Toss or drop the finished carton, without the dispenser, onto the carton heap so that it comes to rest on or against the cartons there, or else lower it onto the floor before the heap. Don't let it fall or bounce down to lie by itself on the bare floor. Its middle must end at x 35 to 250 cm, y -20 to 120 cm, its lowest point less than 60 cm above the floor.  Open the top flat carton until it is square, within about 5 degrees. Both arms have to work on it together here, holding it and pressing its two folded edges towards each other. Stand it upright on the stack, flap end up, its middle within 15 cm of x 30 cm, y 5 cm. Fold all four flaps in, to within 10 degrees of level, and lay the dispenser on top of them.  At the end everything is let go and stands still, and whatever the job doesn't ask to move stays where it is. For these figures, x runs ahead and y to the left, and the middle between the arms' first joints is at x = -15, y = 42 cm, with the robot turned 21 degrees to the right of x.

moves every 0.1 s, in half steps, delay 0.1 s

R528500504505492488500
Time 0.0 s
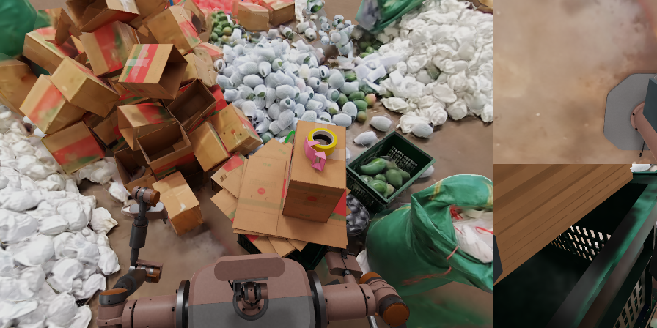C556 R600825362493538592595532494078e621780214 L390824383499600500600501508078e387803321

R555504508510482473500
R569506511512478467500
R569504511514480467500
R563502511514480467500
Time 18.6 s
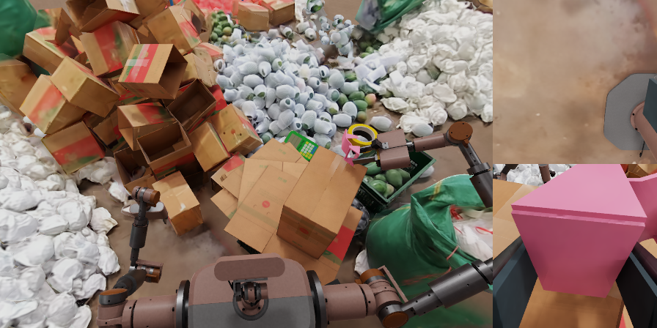C556 R595706398414550512517506598038e675678309 L390824383499600500600501508078e387803321

R547504559e474492554
R531506540498500500490
R529518536498496500490
R531530542498494500490
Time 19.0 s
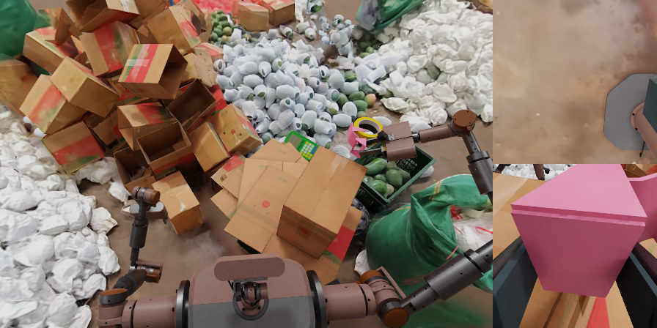C556 R602707407414550510515506599038e671678318 L390824383499600500600501508078e387803321

R538538551498496500490
R525526534
R514538525498498500490
R510556521500494500490
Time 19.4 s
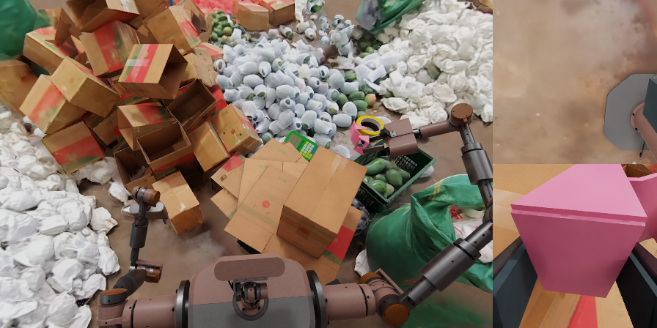C556 R608714415414550508513507599038e668680327 L390824383499600500600501508078e387803321

R512568521498494500490
R507546514
R501548508498496500490
R494562504500494500490
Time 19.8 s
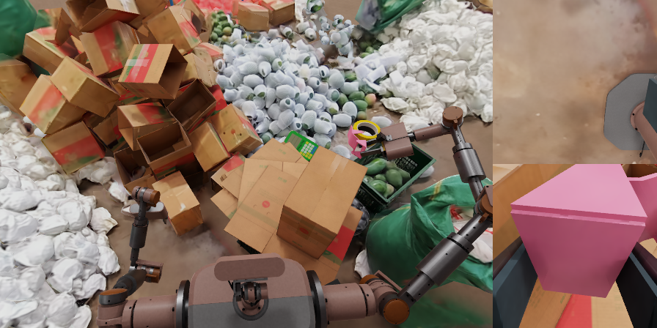C556 R610725418414550505509507599038e667685333 L390824383499600500600501508078e387803321

R494574502500494500490
R496552500
R494550500498496500490
R494562500500494500490
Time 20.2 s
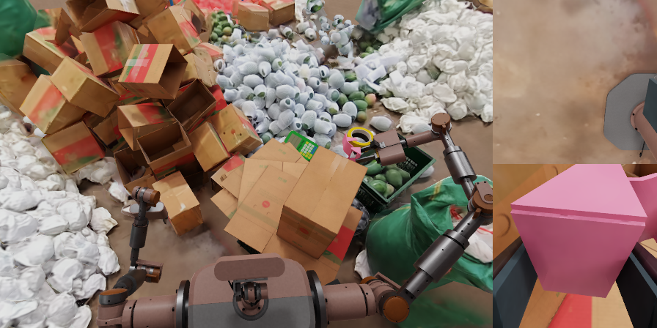C556 R609737418414550501505507600038e667689337 L390824383499600500600501508078e387803321

R492572501498494500490
R494552500
R494550500500496502490
R494562500500494502490
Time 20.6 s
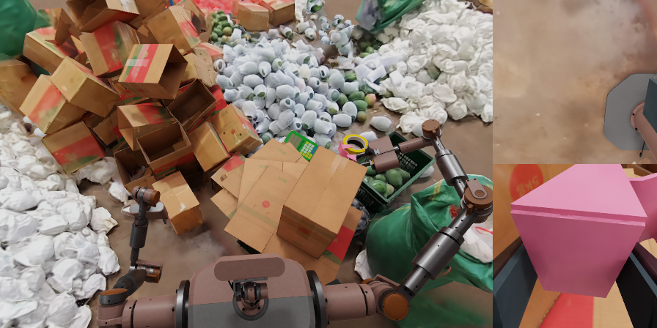C556 R608749419414550498502507600038e666693340 L390824383499600500600501508078e387803321

R492570501
R494552500498496500490
R494552500
R494562502500496500490
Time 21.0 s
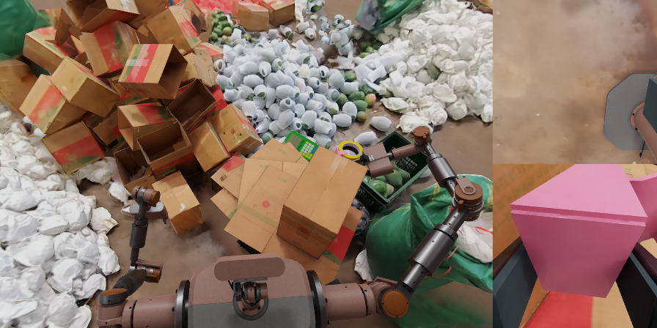C556 R607761419414550496499507600038e665699344 L390824383499600500600501508078e387803321

R492572501500494500490
R494552500
R492550495498496500490
R491562493
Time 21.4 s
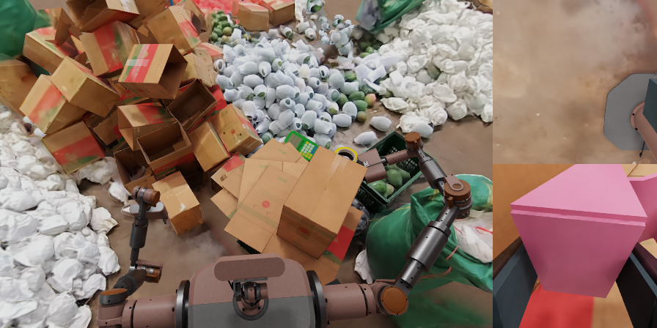C556 R606773419414550493496507600038e664704348 L390824383499600500600501508078e387803321

R489572491
R491550491498498500490
R493550490e491518513
R491562491
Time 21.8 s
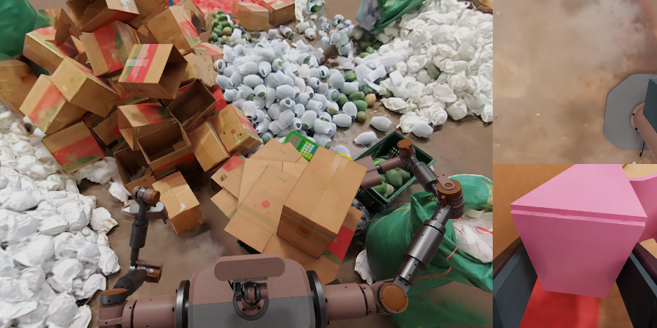C556 R605785417414550492494507600038e663710351 L390824383499600500600501508078e387803321

R495550490
R498524494
R498508498
R498504498500500502514
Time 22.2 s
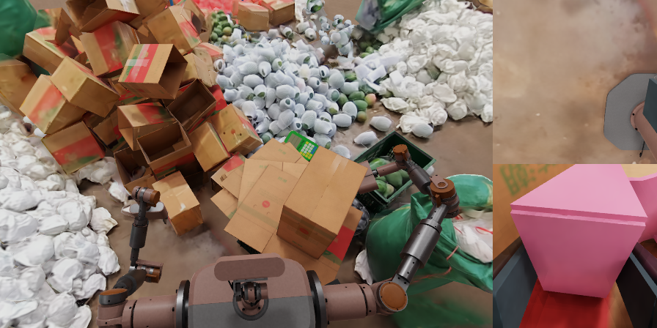C556 R604792416414550491494507600038e662713353 L390824383499600500600501508078e387803321

R498500498500500502513
R498498500500500500507
hold
hold
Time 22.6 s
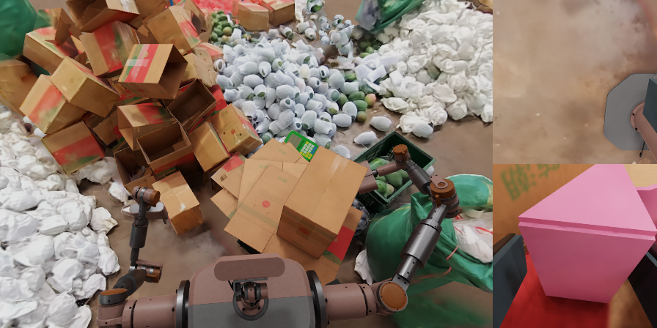C556 R604792416414549491494506600052e662713353 L390824383499600500600501508078e387803321

hold
R500500500500500500507
R500500500500500500507
hold
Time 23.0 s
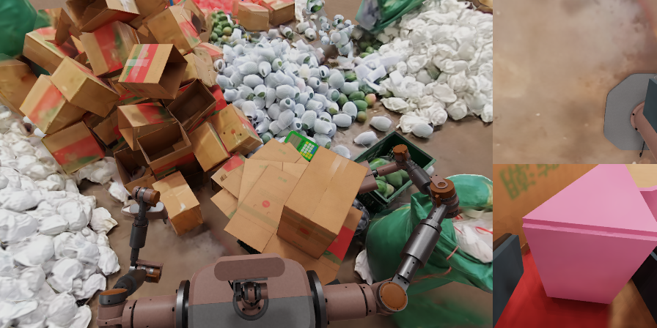C556 R604792416414549491494506600056e662713353 L390824383499600500600501508078e387803321

hold
hold
hold
R528482502
R554462504
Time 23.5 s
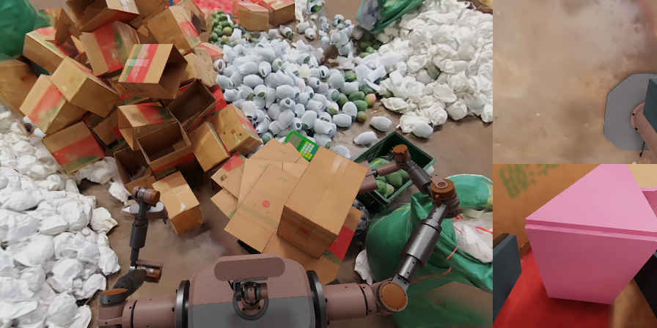C556 R604792416414550491494506600058e662713352 L390824383499600500600501508078e387803321

R563444507500500500505
R559432512500500500505
R553422516500500500509
R550416518500500500508
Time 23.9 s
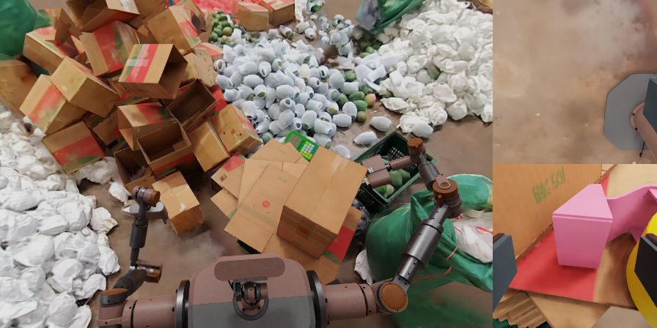C556 R616781418414550491494507600065e662711352 L390824383499600500600501508078e387803321

R529448512
R508484505
hold
hold
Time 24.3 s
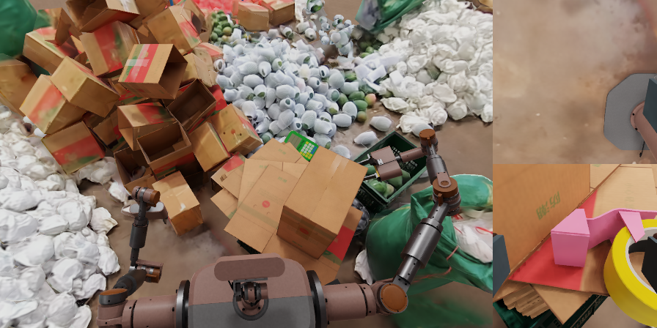C556 R621771421413550492495506600070e661709353 L390824383499600500600501508078e387803321

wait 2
R502498498e504496496
R502492498506498500500e506490494
R502484496514494499500e507480487
R504476494518492497500e511472481
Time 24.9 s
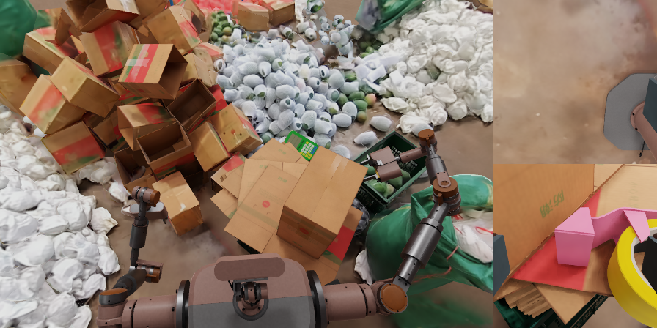C556 R621771420414550491492504600070e661708352 L390824383499600500600501508078e387803321

R505468492524490496500e512464477
R507464487528488498500e516458471
R509460483532486498500e517456465
R508458477536484497500e521452456
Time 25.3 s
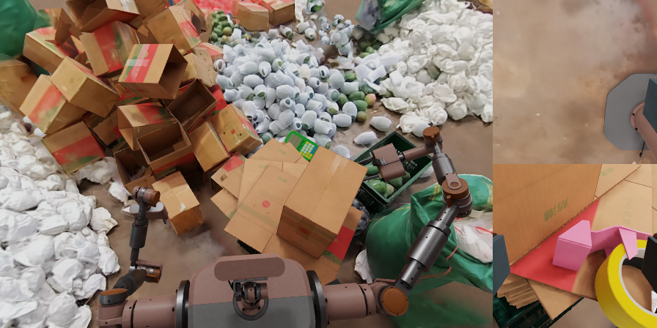C556 R622765418415553494484485598070e663700347 L390824383499600500600501508078e387803321

R510456471540482497500e522448448
R512456467542482497500e524448440
R513458461542482497500e525450434
R513464455544482497500e526454426
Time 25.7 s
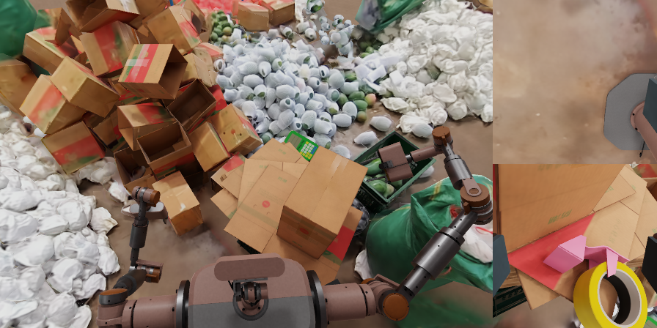C556 R624756412417556499470457586070e668691336 L390824383499600500600501508078e387803321

R510468449546480497500e526458420
R508472443546480499500e526464416
R506478441548482498500e527470412
R503486438548482500500e527480408
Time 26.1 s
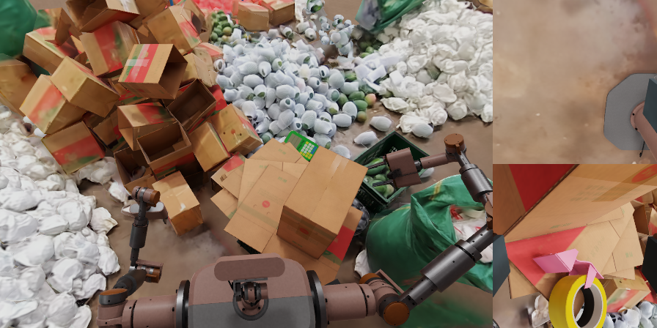C556 R625750402418556506458432560070e673683321 L390824383499600500600501508078e387803321

R497492434546482501500e525488410
R491496434546482503500e525496410
R487500435546482503500e523506412
R481506435544484503500e524512414
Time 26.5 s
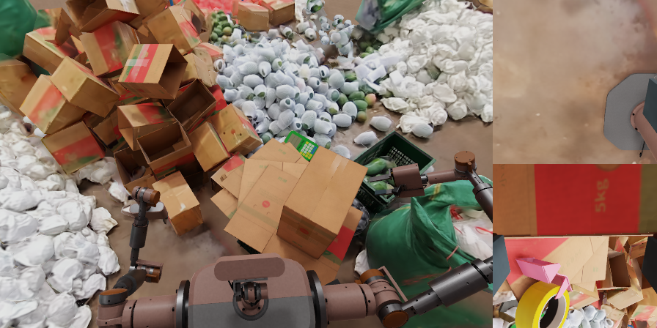C556 R624749389416552514452416526070e678680303 L390824383499600500600501508078e387803321

R473510436544484505500e522520418
R467512438542484505500e520526424
R461514441540486505500e519530430
R458512445539488507500e515534437
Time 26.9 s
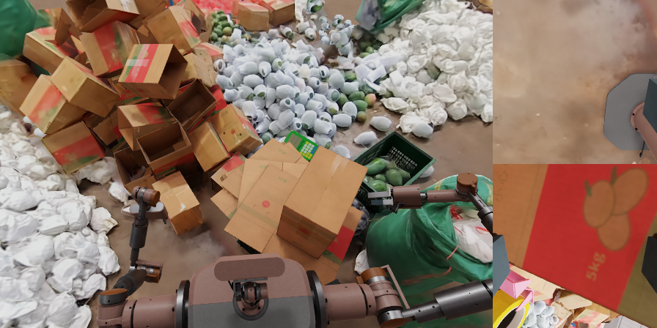C556 R619751377413545519453412491070e682684288 L390824383499600500600501508078e387803321

R456512447537488507500e514536445
R456512453535488505500e512536451
R455510457533490506500e511536459
R457508461529490506500e509536465
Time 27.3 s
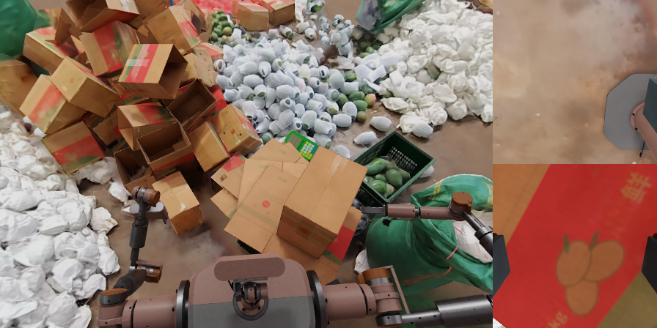C556 R610754367409536522458417463070e685691277 L390824383499600500600501508078e387803321

R459508467524492504500e508532471
R466506472520494504500e506528477
R470504476516494505500e505522484
R479502484510496503500e503518490
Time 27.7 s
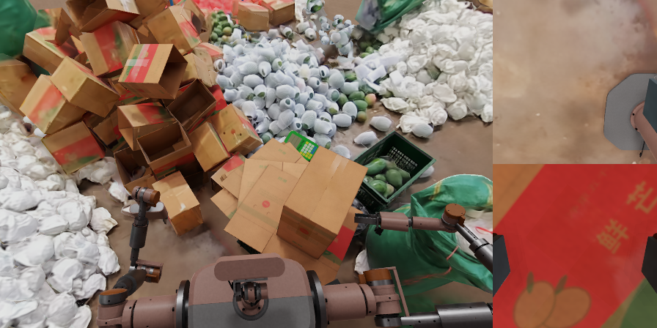C556 R602755360407529522463424447070e686697271 L390824383499600500600501508078e387803321

R487500491506498502500e502510494
R496500496e502504496
hold
hold
